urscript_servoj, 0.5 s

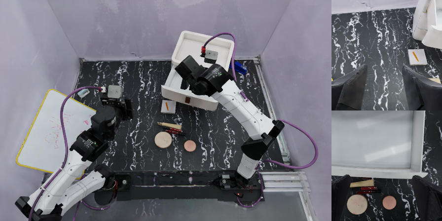R joints 46 102 121 -82 41 52, 320 -106 307, 72 -22 -66, -29 -96 0, 91. L joints -37 41 49 -21 -27 -8, 258 201 293, 97 -16 -20, -15 -99 3, 54. Camera -178 32 975, 50 0 -87, -1 -100 -1
servoj([0.8027, 1.7721, 2.1101, -1.4337, 0.7208, 0.9139]) # right
rq_move(1) # right
servoj([-0.6419, 0.7233, 0.8516, -0.3637, -0.4750, -0.1460]) # left
rq_move(105) # left

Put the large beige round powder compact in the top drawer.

servoj([0.9611, 1.8002, 2.0150, -1.5177, 0.7723, 1.1749]) # right
servoj([-0.2242, 0.6978, 0.9975, -0.5882, -0.0571, -0.0219]) # left
rq_move(103) # left
